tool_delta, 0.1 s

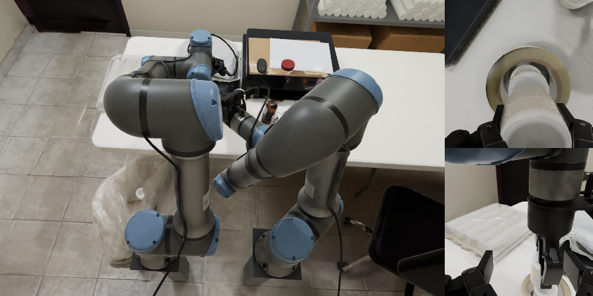R -29 736 663, -58 25 77, 80 0 60, 72. L -61 873 774, -1 100 0, 60 1 -80, 54. Camera 972, 2 85 52, 100 -2 0

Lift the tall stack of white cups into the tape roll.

R500500500500500500501 L507501513500500500485
